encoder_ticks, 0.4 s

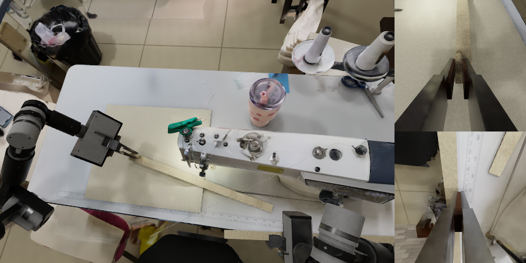R joints 146 -73 -127 -123 66 138 -19, 290 -289 46, 12 1 -99, 99 9 12, 0. L joints -120 -83 124 -108 -60 103 43, 460 190 56, -13 -60 -79, -97 23 0, 8. Camera 328 -140 781, 30 17 -94, 14 -98 -13
3705,1220,604,650,2802,3617,1826,0,678,1109,3457,817,1365,3215,2542,8

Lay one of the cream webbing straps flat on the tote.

3642,1215,640,649,2713,3626,1722,0,597,1196,3371,999,1260,3251,2766,0
